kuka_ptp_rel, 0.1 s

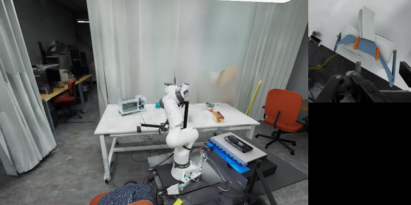R joints -79 42 -54 -82 50 117 108, 337 689 260, -1 31 -95, 94 32 9, 64. Camera -458 -783 926, 28 90 -34, 95 -30 0

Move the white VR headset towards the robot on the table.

PTP_REL {A1 -0.08, A2 0.01, A3 0.07, A4 0.04, A5 -0.03, A6 0.02, A7 0.01}
GRIP(63.7)
